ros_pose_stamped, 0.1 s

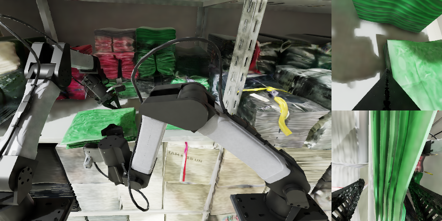R 272 155 16, 95 30 -7, 5 5 100, 94. L 455 170 31, -15 -64 -75, -98 0 19, 0. Camera -233 -12 413, 87 -4 -49, -4 -100 2
right_pose: {position: {x: 0.2720, y: 0.1546, z: 0.0163}, orientation: {x: 0.423, y: 0.594, z: 0.546, w: 0.412}}
right_gripper: {position: 0.0940}
left_pose: {position: {x: 0.4548, y: 0.1700, z: 0.0310}, orientation: {x: 0.686, y: -0.636, z: 0.176, w: 0.306}}
left_gripper: {position: 0.0000}

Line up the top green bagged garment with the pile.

right_pose: {position: {x: 0.2720, y: 0.1546, z: 0.0165}, orientation: {x: 0.424, y: 0.594, z: 0.546, w: 0.412}}
right_gripper: {position: 0.0938}
left_pose: {position: {x: 0.4537, y: 0.1696, z: 0.0312}, orientation: {x: 0.685, y: -0.636, z: 0.177, w: 0.310}}
